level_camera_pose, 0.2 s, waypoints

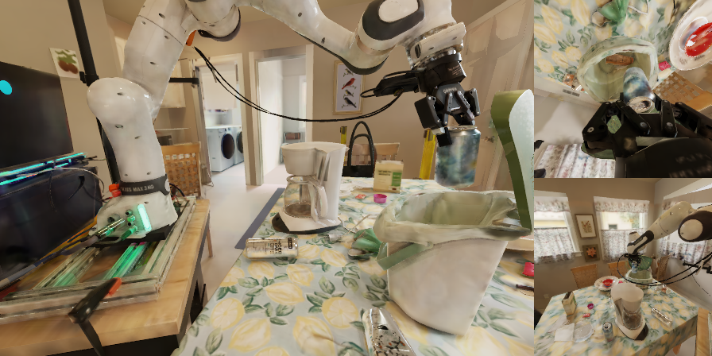R 389 59 448, 20 94 -28, 95 -11 31, 64. Camera 407, -1 27 96, 100 4 0
R597515362520594472595489531064

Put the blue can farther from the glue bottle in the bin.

R600526362521594472593489534064
